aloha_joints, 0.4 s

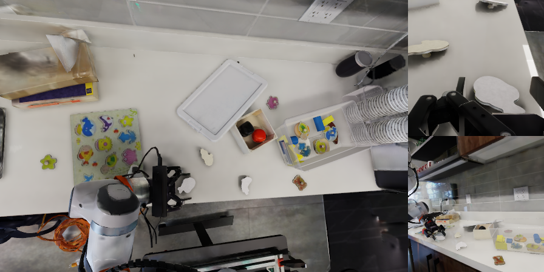R joints 45 27 -4 -124 -39 100 -24, 387 143 24, 1 -85 -53, -100 -2 1, 77. Camera 454 200 700, 16 -17 -97, -4 -99 17
[0.788, 0.476, -0.072, -2.156, -0.674, 1.754, -0.420, 0.87]

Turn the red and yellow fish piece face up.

[0.786, 0.494, -0.071, -2.143, -0.676, 1.754, -0.412, 0.83]
